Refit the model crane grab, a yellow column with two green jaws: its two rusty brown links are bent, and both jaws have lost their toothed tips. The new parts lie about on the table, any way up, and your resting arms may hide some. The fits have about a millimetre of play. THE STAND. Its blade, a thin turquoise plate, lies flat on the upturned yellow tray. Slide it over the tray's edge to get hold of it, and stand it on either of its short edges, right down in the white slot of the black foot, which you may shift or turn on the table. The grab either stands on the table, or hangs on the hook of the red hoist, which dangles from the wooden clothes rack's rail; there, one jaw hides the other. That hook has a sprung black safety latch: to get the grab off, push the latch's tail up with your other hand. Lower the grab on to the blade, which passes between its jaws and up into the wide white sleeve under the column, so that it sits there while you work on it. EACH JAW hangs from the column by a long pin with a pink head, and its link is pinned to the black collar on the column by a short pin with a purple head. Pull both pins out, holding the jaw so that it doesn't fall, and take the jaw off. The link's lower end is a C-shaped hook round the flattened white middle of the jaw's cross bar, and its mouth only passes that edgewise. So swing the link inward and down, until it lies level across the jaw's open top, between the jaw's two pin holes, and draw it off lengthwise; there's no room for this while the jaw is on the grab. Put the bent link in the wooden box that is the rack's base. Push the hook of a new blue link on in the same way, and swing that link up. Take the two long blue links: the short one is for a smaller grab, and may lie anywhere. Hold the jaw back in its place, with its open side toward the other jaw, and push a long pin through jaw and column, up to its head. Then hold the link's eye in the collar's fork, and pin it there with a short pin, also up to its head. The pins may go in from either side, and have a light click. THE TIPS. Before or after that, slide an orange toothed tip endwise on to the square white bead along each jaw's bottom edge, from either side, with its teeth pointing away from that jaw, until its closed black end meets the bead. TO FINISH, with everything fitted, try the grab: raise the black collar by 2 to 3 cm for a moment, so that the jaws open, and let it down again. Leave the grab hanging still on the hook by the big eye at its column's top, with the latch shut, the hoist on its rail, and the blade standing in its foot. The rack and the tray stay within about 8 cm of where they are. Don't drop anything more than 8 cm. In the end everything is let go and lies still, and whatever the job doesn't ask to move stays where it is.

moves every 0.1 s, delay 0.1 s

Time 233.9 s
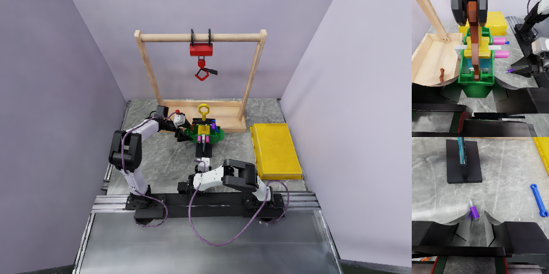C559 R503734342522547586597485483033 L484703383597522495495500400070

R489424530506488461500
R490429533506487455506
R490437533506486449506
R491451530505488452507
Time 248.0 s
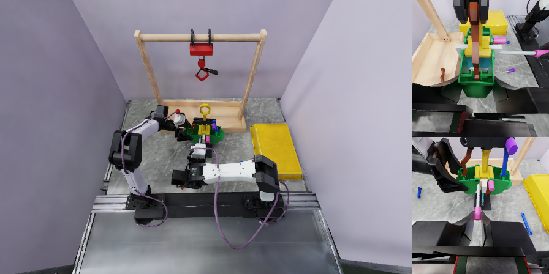C559 R493693348505527596600501495016 L484703383597523496495501400070

R502512478499503506490 L486501495
R511526492499506505490 L486501496
R520535503499508503490 L488501496497501500490
R527538509498508501490 L490503495496501500490
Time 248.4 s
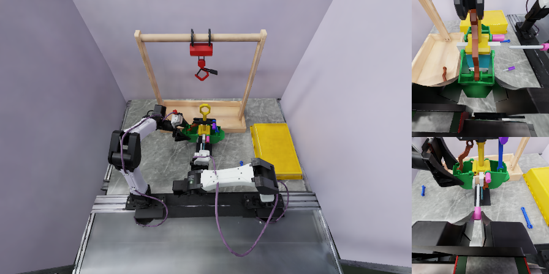C559 R496695340505527596600506493016 L481702383597523496495503400070

R532538511498508500490 L490505495496501500490
R532533513498509503490 L490508495494500500490
R531529513499509506490 L490509495494500500490
R532527511499508506490 L490509496494500500490
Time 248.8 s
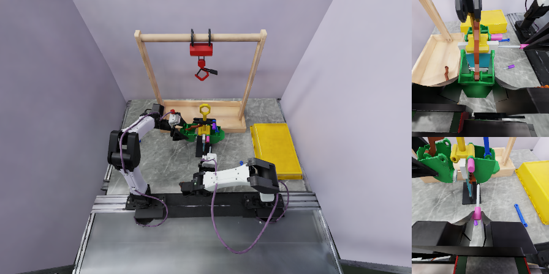C559 R507707343512528595599501487016 L478700383597523496495505400070

R533527509499508506490 L490509496494500500490
R534528508499508506490 L490508497493500500490
R523520506499507506490 L492508496493500500490
R525520505499507505490 L493507496493500499490
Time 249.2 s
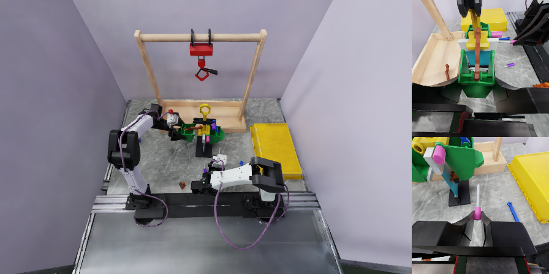C559 R519714345518529594598501481016 L476700383597524496495505400070

R527520505499507504490 L494506495492500499490
R537524504499507503490 L493504496492499499490
R529519504499506503490 L494504497492499499490
R528519504499507503490 L495499497492499499490
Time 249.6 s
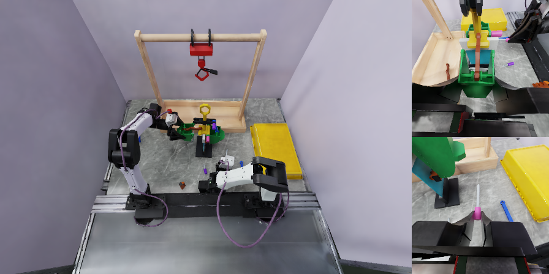C559 R529720346523529593597501476016 L474700383597524496495505400070

R528520505499507502490 L496494497493499499490
R528520505499507501490 L497494497493500499490
R526519508498508499490 L497490497493499499490
R518516511498509498490 L498486496493499499490
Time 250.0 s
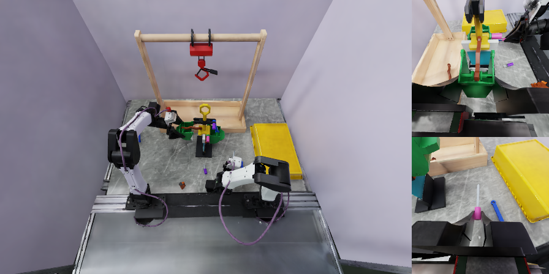C559 R539725346528530591595500470016 L474697384597524496495505400070

R499512519498509499490 L499485495493499499490
R484510524498508498490 L500482494493499499490
R475508523498506497490 L500483494493499499490
R465506526499505500490 L500482491492500499490
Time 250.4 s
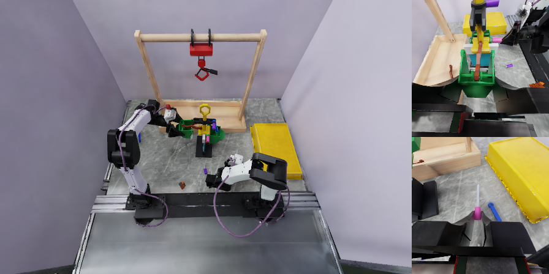C559 R540728351537530588592500462016 L474694385597524496495504400070

R464507528500505501490 L501480489493500499490
R465508530500506501490 L501479487493500499490
R474517525499505500490 L499477487493500500490
R483526518499503499490 L497472487494500501490
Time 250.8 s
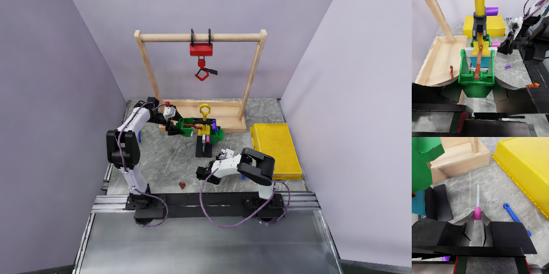C559 R530729359540531586590503457016 L474689385597524496495503400070

R494529509499501497490 L491470490495500504490
R496528506 L485473491497500507490
R497519505 L478482492497499510490
R498512505 L474495494495498512490
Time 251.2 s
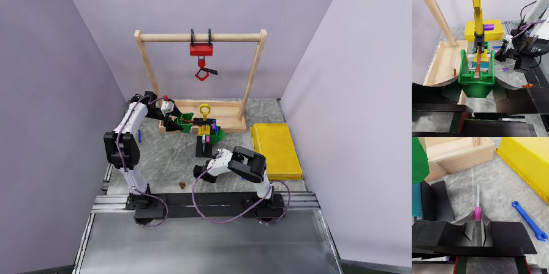C559 R527735361541531585590502456016 L473678384597525496495506400070

R500508504 L474507494493498513490
R501508504 L477513495492498513490
R502507503499501497490 L480516496492499512490
R502507503499501497490 L483516496492499510490
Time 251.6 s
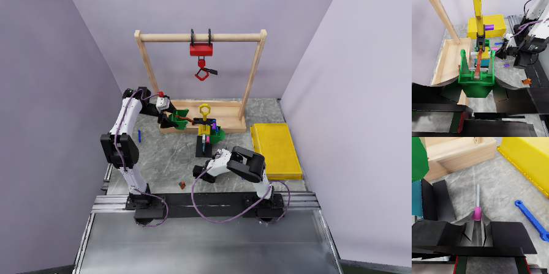C559 R526736361541532586590503456016 L467673385595531499496509400070

R502506503499501497490 L484515496492499510490
R501504503 L485515496492499509490
R498500503 L484514497493499509490
R496498502 L485514497493499509490
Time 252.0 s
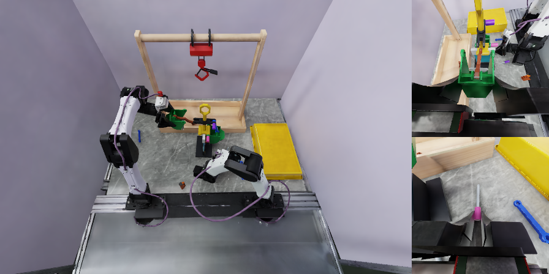C559 R528738362543531585589499455016 L465673385593536500497509400070

R496498502 L487515497492499508490
R497499501 L490516496492499507490
L492516496491499505490
L492517496492499505490
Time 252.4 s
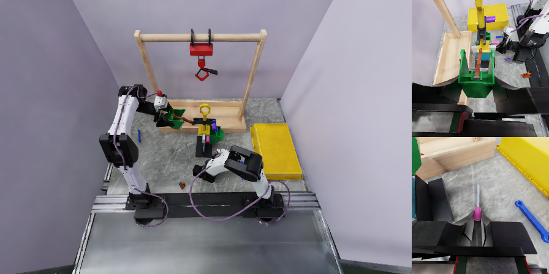C559 R527738362542532585589500455016 L463672385592539501497510401070

L493516496492499504490
L493515496492499504490
L496512497494500503490
L498508497496500502490
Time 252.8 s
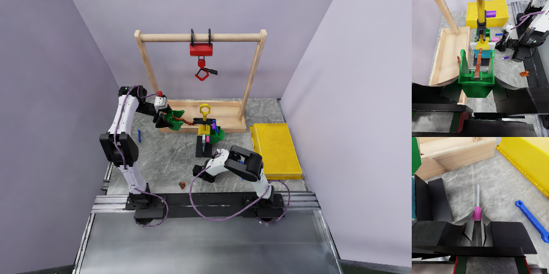C559 R527738362542532585589500455016 L461674385591541500498507400070

L500503498
L501499498
L501499498
L501499498
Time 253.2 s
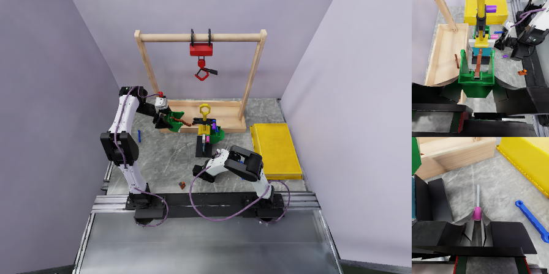C559 R527738362543532585589500455016 L461677385590543499498503400070

L501499499
L501497499
L501497500
L501497500
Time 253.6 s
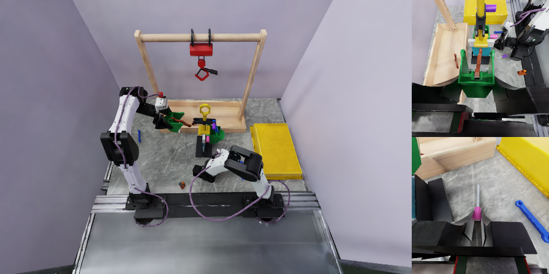C559 R527738362543532585589500455016 L461677384590543499498502400070

L501497500
L501497500
L501497500
L501497500
L501497500
L501497500
L501497500
L501497500
L501497500
R501499500500500500519 L503496495
R501499500500500500519 L505495491500500499490
R503499499499500498518 L512492473499501499490
R505498498498500496500 L519489458497502500490
R498490501499498497500 L528490444496505500490
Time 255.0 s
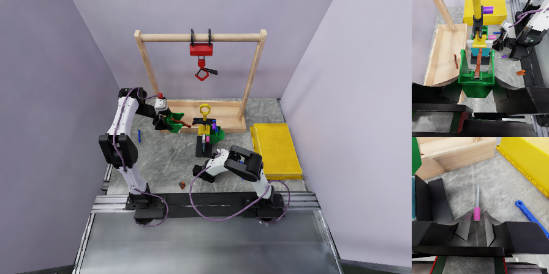C559 R527738362543531585589500455034 L462676380590543499497503400070

R490482504499495498500 L534489439497507500490
R483469503499488501500 L536496441497509500490
R477456500499481504500 L537504445496511500490
R484448491499472505500 L536514462495511500490
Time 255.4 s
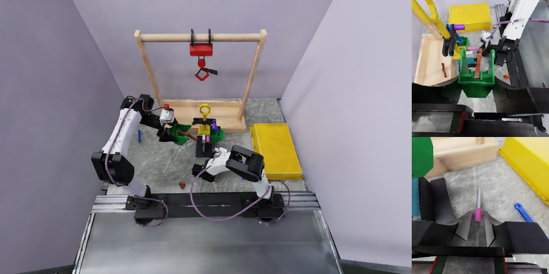C559 R525734363539532586591497460034 L472671359589543490488502401070

R493449482497466502500 L535521478494510501490
R497460475495459498500 L529527500494507501490
R493467473493454496500 L526530514495504501490
R485471471493449497500 L519528520495502501490
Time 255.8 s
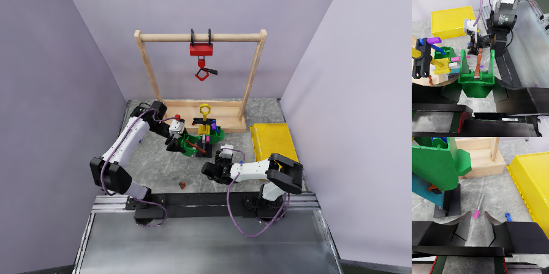C559 R528718358513533593599499486034 L482675349587543477475499403070

R479472468494445497500 L515526519495501501490
R472469464495442500500 L509519514496500501490
R469467460496439501500 L506513509497500501490
R468463457498438503500 L504510506497500501490
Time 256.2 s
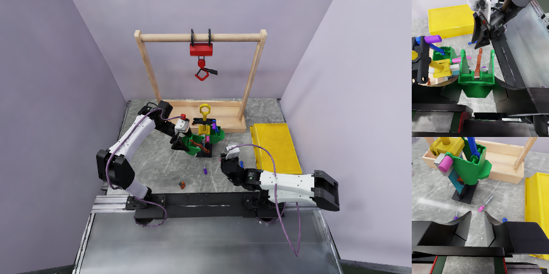C559 R525705350471535589595503530034 L485679352587543476474497403070

R469461454500437504500 L504511505497500501490
R469455456503438506500 L504511505497500501490
R467443459506438510500 L504511505497500501490
R472446478508449510500 L503510504497500501490
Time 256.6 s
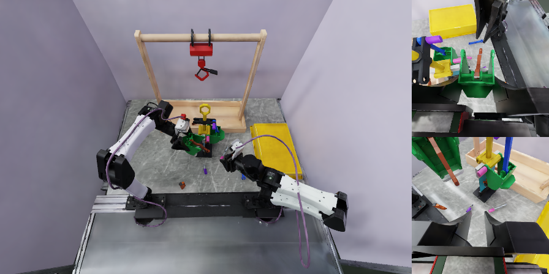C559 R522694343434534567573508568034 L486680353587543476474497403070

R476456493509458509500 L502508503497500501490
R474479503507462507500 L501504501
R469497505506464505500
R468499501506467506500
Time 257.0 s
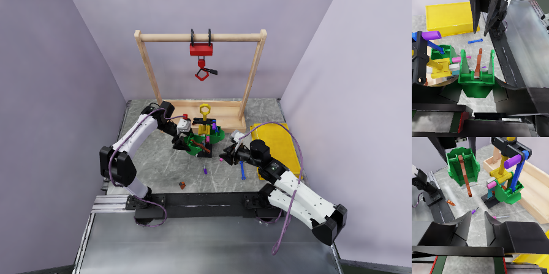C559 R520688346418533547552510585034 L486682354587543474474494404070

R472491497509472508500
R479479494511479511500
R484469494513484512500
R488472495512487511500
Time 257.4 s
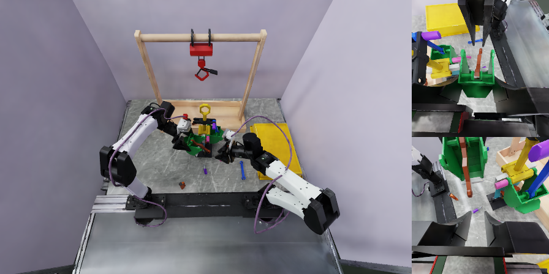C559 R515695348412537531538514591034 L486682354587543474474494404070

R491477495510490509500
R492479496509491508500
R492480496508491507500
R493482496507492506500
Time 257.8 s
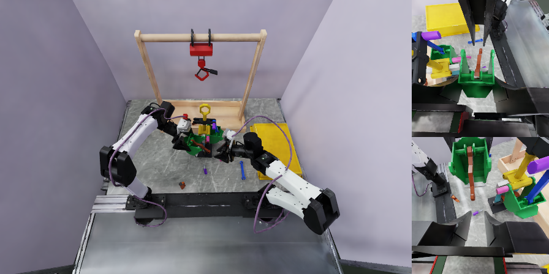C559 R513692347409532528533511594034 L486682354587543474474494404070

R494486496505494505500
R495489497504496504500
R497492498502497503500
R499496498
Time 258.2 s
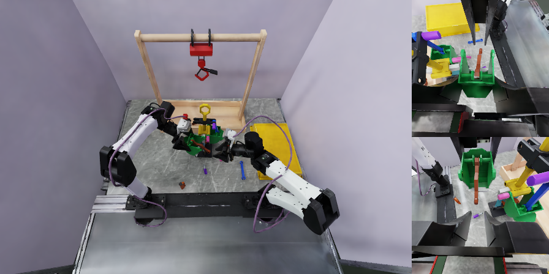C559 R512689347407526525528508596034 L486682354587543474474494404070

hold
hold
hold
hold
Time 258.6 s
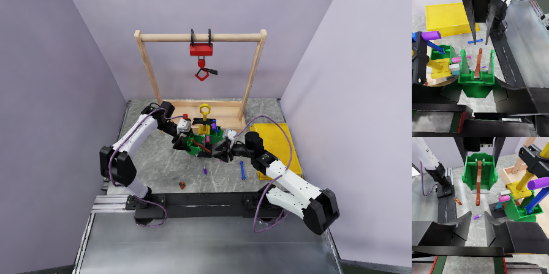C559 R511688346406525523526507596034 L486682354587543474474494404070

hold
R501502501
R501502501
R501502501
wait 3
R494501503499502499500
R489500505499504499500
R489499505499503500500
R486499504
R487497505499503501500
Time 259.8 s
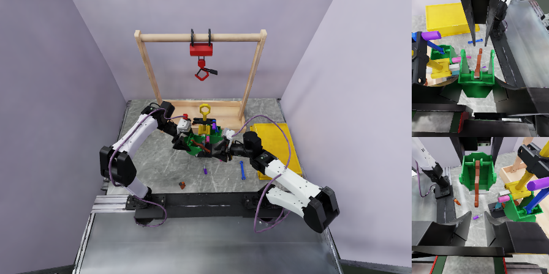C559 R510688347407527525528508596034 L486682354587543474474494404070

R485495505500503502500
R487494504
R488494504
R488494504
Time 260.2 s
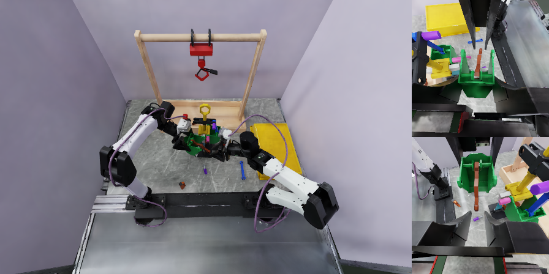C559 R507689348408527527530508595034 L486682354587543474474494404070

R486494503
R486494503500501502500
R489494503
R492494502
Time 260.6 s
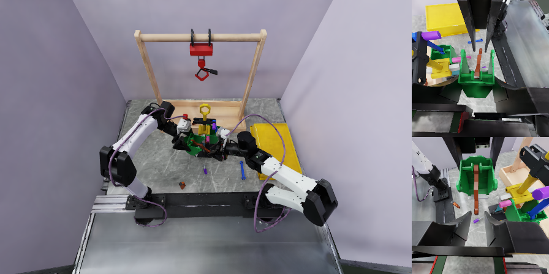C559 R505689348408527527531508595034 L486682354587543474474494404070

R494495502
R495495501
R494495500
R494496500
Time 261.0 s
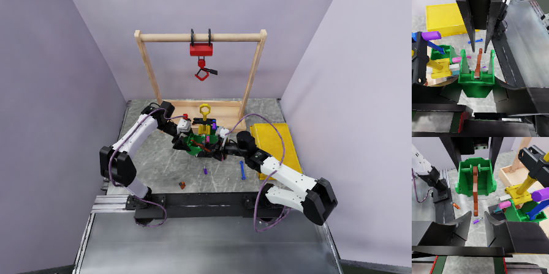C559 R504688349408527528532509594034 L486682354587543474474494404070

R495496500
R497497501
R499498501
hold
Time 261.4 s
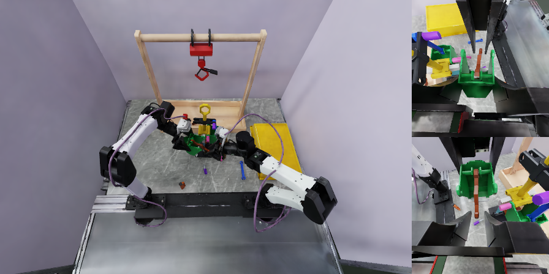C559 R503688349408526528531509595034 L486682354587543474474494404070

hold
hold
hold
R500501499500499499466
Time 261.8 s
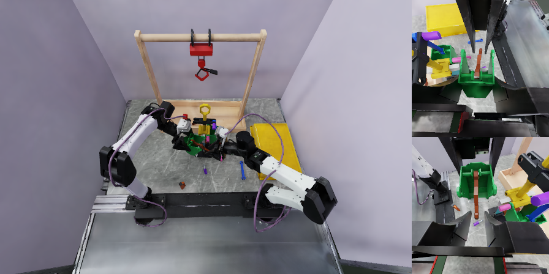C559 R503687349407525528531509595034 L486682354587543474474494404070

R500501499500499499466
R502507496498498497477
R504513493497497494491
R506511495497496491491
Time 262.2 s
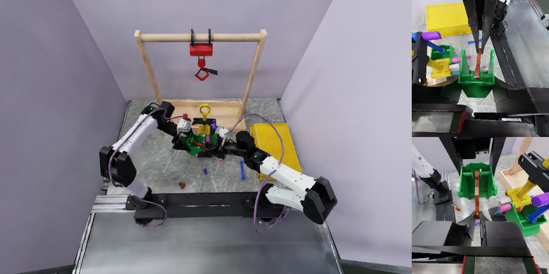C559 R503687349407525528531509595010 L486682354587543474474494404070

R508508497497495489491
R509507499496496486491
R510506499496496486491
R511505498496497486491
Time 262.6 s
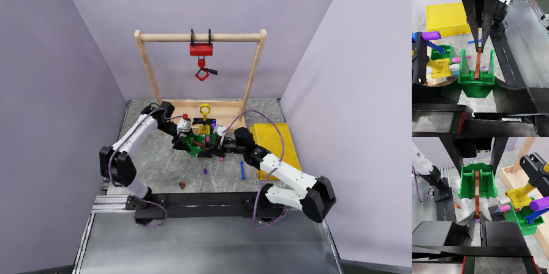C559 R503686349408531526529508595010 L486682354587543474474494404070

R511504498496497486491
R511502497496498485491
R510501498496498485491
R510500498496498485491
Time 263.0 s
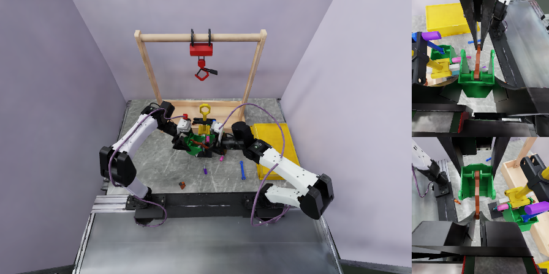C559 R504683350412542522528507596010 L486682354587543474474494404070

R509499498496499485491
R507496499497499486491
R505492500499499488491
R505496501500499491491
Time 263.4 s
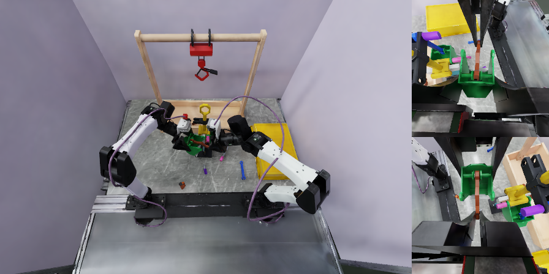C559 R504680350417553519527508596010 L486682354587543474474494404070

R505498501501500494491
R505501500501500497491
R505502500501500497491
R508502499501499497491
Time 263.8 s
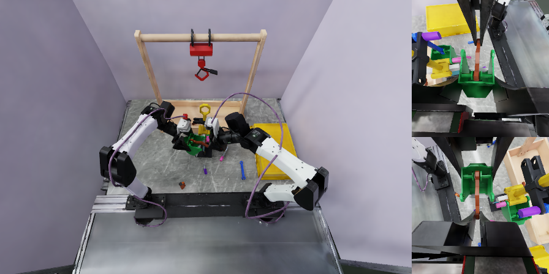C559 R504679350420557518527508596010 L486682354587543474474494404070

R511502498501499496491
R515503496500499496491
R517503494500499497491
R517502494
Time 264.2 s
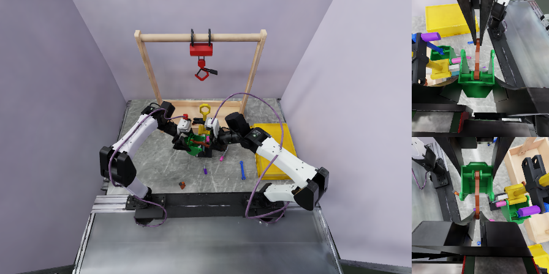C559 R505679350421558518526506596010 L487682353587543474474494404070

R517503494
R516504494
R516504495
R516506495
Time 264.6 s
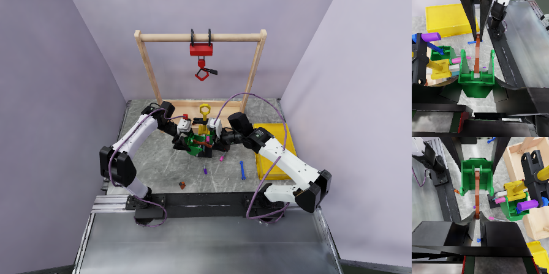C559 R508679349421559518526506596010 L487682354587543474474494404070

R514507495
R511509495
R507510493
R506511492497499498491
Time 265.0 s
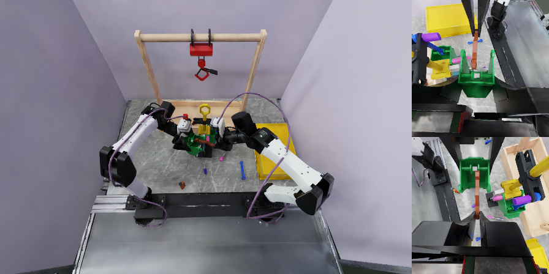C559 R511678350421558520527504596010 L487682354587543474474495404070

R506511492497499499491
R506511492497499499491
R505509493
R503504495
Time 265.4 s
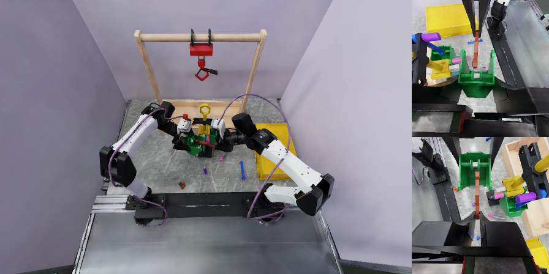C559 R512680349422559519528505596010 L487682354587543474474494404070

R500501497
hold
hold
hold
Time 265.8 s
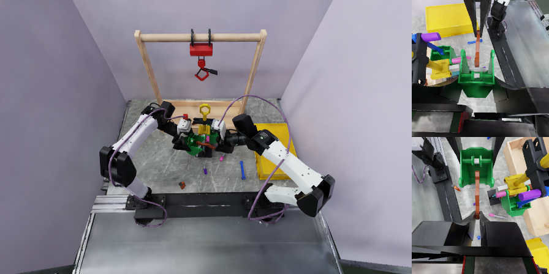C559 R512680348422559518527506596010 L487682354587543474474494404070

hold
hold
R509503492499496500491
R519507483499492500491
R539513485499495497491
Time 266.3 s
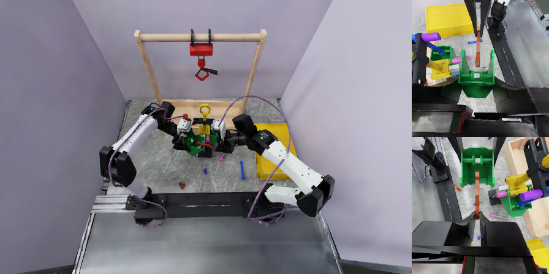C559 R513681347421559517525507596010 L487682354587543474474494404070

R553515488500498495491
R561513508500504492491
R563512523499508490491
R560510535497510489491
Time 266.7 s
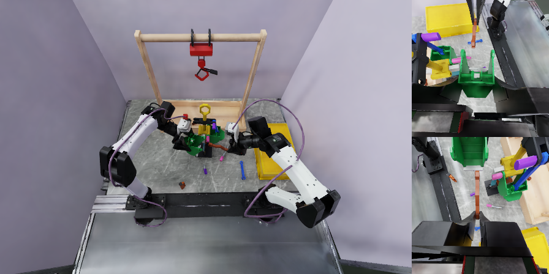C559 R530684348424562522530504595010 L487682354587543474474494404070

R556504542497512489491
R543498547498510491491
R532498550498509491491
R519501556497507491491
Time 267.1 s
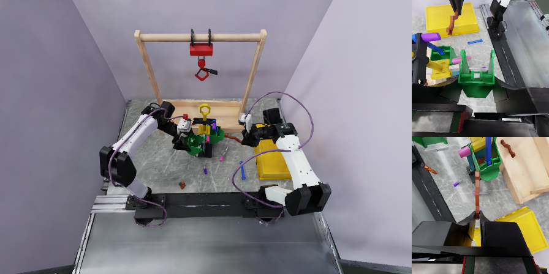C559 R546686360434569530544504590010 L487682354587543474474494404070

R512503563497508490491
R502507569498508490491
R494509573499509491491
R485515575500510491491
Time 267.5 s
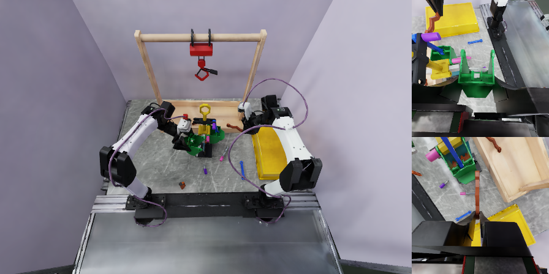C559 R550689380442575531550504586010 L487682354587543474474494404070

R478519575500510492491
R474525574501511493491
R472529573501512493491
R467533572503511494491
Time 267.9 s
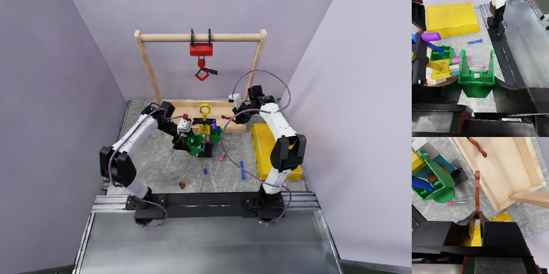C559 R544696398448579531554502584010 L487682354587543474474494404070

R463535571504510495491
R464538559505509497491
R468540548504507498491
R479539531503506498491
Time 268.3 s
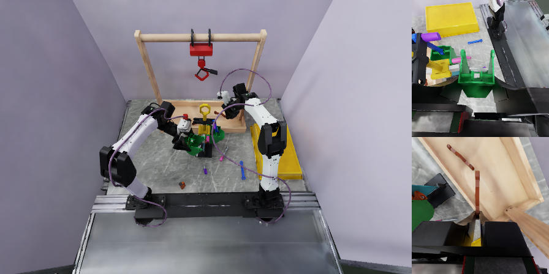C559 R533711418454582534559500581010 L487682354587543474474494404070

R486536523503505498491
R493534515503505499491
R496536509502504499491
R497538504500504498491
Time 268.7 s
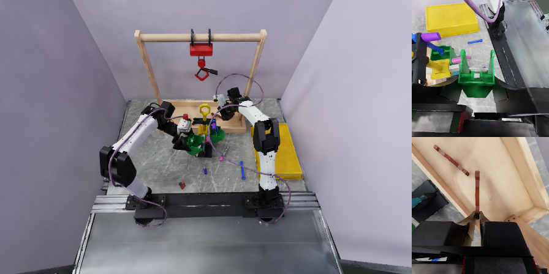C559 R529721423455582536560498580010 L487682354587543474474494404070

R498535503499504498491
R497524504500503498491
R497515504500503499491
R497509504500503499491
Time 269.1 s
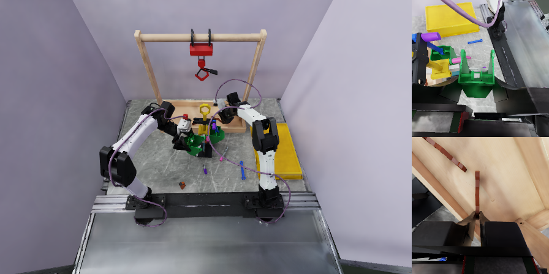C559 R529730423456582535561498579010 L487682354587543474474494404070

R497508503500503499491
R497509501499503498491
R498509501499503498491
R498509500499502498491
